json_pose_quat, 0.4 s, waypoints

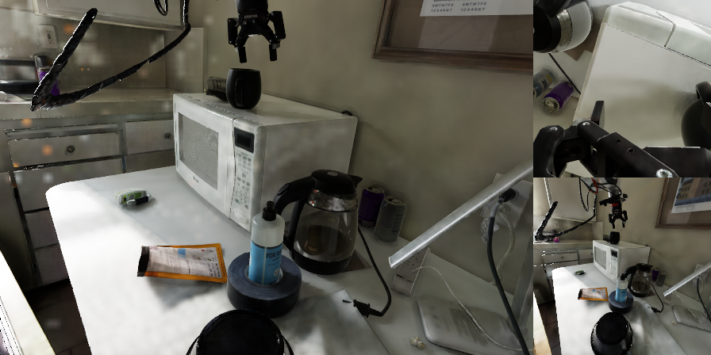R 650 51 449, 16 -10 -98, -15 98 -13, 88. Camera 68 -510 473, 70 60 -38, 67 -73 8
{"arm": {"position": [0.650, 0.051, 0.449], "rotation": [0.075, -0.078, 0.992, -0.057], "gripper": 0.088}}

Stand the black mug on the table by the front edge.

{"arm": {"position": [0.717, 0.139, 0.477], "rotation": [0.075, -0.080, 0.990, -0.087]}}
